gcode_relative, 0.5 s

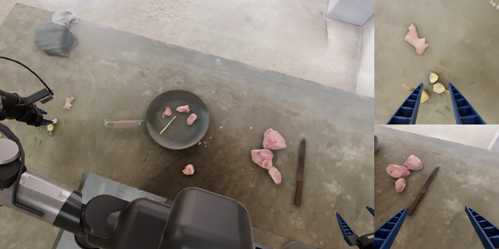R 237 -513 159, 70 38 -60, 47 -88 -1, 101. L 241 661 71, 18 -11 -98, -53 -85 0, 46. Camera 135 25 931, 28 9 -96, 30 -95 0

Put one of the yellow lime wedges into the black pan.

T1 G91 G1 X0.0 Y0.0 Z0.0 A0.0 B0.0 C0.0 S100.3
T2 G91 G1 X-0.8 Y2.4 Z-7.9 A0.1 B-0.2 C2.0 S46.9
